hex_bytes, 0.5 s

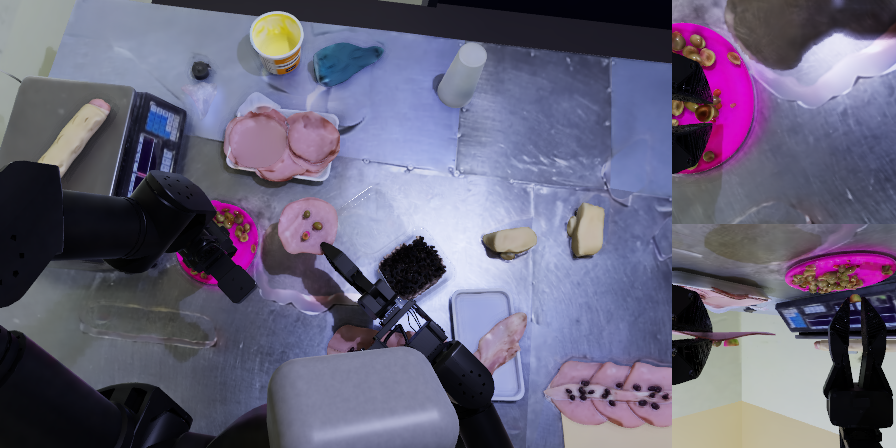R -20 882 207, -70 1 72, 0 -100 0, 4. L -227 924 191, 0 100 0, -72 0 -69, 16. Camera 991, 0 96 28, 100 0 0

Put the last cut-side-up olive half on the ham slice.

800800800800800800FFF7FA803682800800800D8C
